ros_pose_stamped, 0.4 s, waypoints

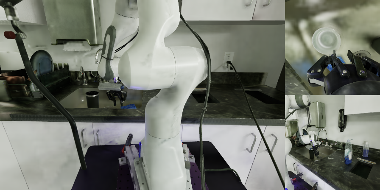R 486 193 -43, 8 -8 -99, 34 94 -5, 45. Camera -390 86 359, 93 -6 -36, -6 -100 0
pose: {position: {x: 0.4862, y: 0.1928, z: -0.0425}, orientation: {x: 0.170, y: 0.984, z: -0.033, w: 0.044}}
gripper: {position: 0.0454}

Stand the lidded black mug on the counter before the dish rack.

pose: {position: {x: 0.4840, y: 0.1995, z: -0.0203}, orientation: {x: -0.007, y: 0.994, z: 0.029, w: 0.109}}
gripper: {position: 0.0475}
